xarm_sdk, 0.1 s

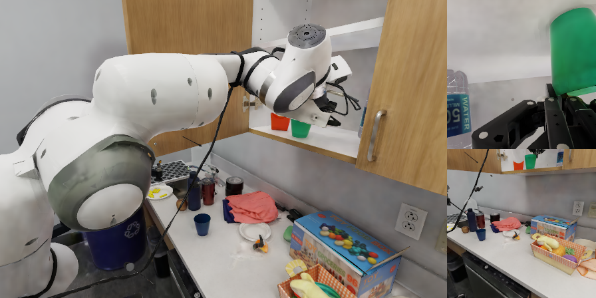R 793 169 598, 65 53 -55, -52 83 18, 6. Camera 248 -382 700, 36 88 -30, 93 -37 0
arm.set_servo_cartesian([792.6, 168.6, 598.1, 161.3, 54.8, -163.6])
arm.set_gripper_position(59)

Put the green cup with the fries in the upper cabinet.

arm.set_servo_cartesian([791.9, 167.9, 595.7, 161.6, 56.6, -163.3])
arm.set_gripper_position(29)
